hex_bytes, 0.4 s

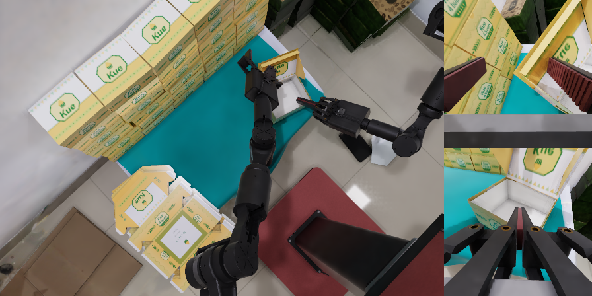R 275 1134 307, -76 47 45, 51 1 86, 0. L 124 1043 419, 5 62 78, 79 45 -41, 86. Camera 1204, 0 99 13, 100 0 0

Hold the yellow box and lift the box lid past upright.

800800800800800800FFF81D7F97678117E67F20AF
